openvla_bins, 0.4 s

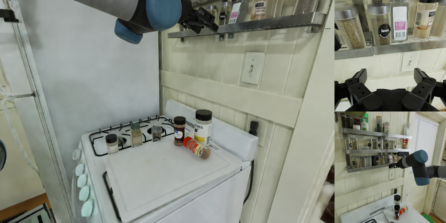R 138 -286 575, 80 24 56, 47 35 -81, 85. Camera 453, 0 -93 -36

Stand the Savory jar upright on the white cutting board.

133 113 136 133 131 109 255
